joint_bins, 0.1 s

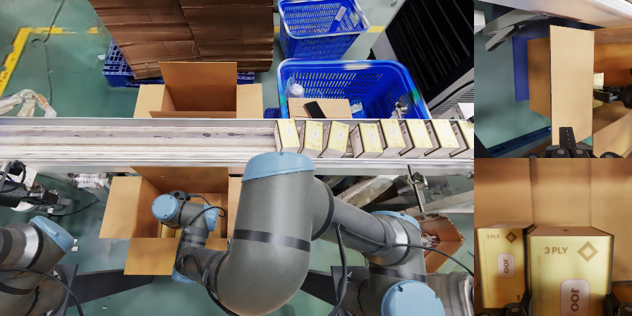R joints -10 -143 -99 -27 92 80, 232 116 -183, 0 0 -100, 0 -100 0, 62. L joints -33 -89 -145 -73 70 64, 271 478 29, 0 -67 -74, 0 -74 67, 0. Camera 99 -99 802, 40 0 -92, 1 -100 0

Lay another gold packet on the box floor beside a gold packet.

128 120 134 130 128 128 128 128 128 128 128 128 128 0
